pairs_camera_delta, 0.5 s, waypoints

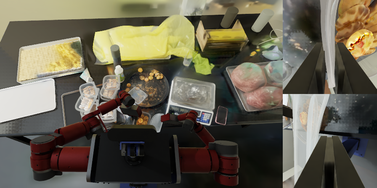R 157 205 1253, -57 29 77, 82 24 53, 0. L -50 191 1338, 26 68 68, 89 10 -45, 8. Camera 1313, 0 -47 -88

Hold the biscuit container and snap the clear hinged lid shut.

R: position x=-74 y=-41 z=-22 rotation rx=-1.7 ry=-0.1 rz=+7.8 | L: position x=+0 y=+0 z=+0 grip=-5
